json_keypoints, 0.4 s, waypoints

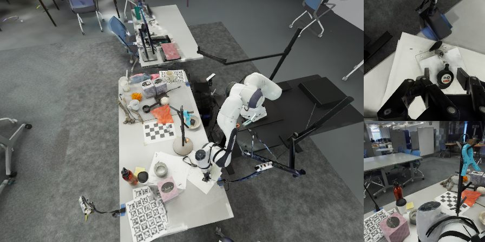R 519 402 35, -23 18 -96, 66 75 -2, 52. Camera 811 676 1298, -15 -53 -83, -96 28 0
{"arm": {"points": [547.3, 380.9, 149.4, 495.3, 374.8, 35.5, 543.0, 429.0, 33.8]}}

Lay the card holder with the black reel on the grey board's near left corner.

{"arm": {"points": [547.9, 382.9, 141.7, 498.3, 378.3, 26.8, 546.1, 432.1, 26.5]}}
